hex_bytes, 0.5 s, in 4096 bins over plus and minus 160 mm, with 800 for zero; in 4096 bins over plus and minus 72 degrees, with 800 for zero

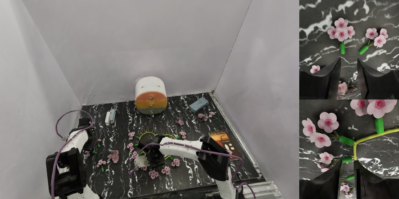R 31 854 310, -10 99 -5, -39 1 92, 22. L -374 828 400, -36 92 16, 17 -11 98, 29. Camera 892, -2 72 70, 100 3 0

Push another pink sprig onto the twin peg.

7FF7F8805801803800C0A7F67FB7FB7FB7FD80AACD
